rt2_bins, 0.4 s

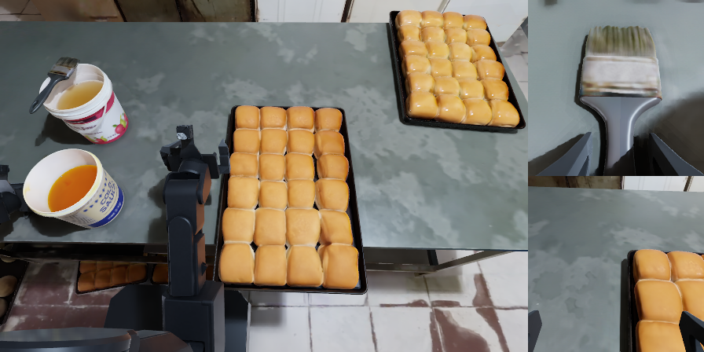R 442 -225 203, 93 1 -36, 2 -100 2, 99. L 406 306 13, 77 -2 -64, -3 -100 1, 39. Camera 78 -391 754, 45 2 -89, 3 -100 -1

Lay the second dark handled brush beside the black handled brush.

0 128 128 128 128 128 128 3 131 125 166 129 131 121 153
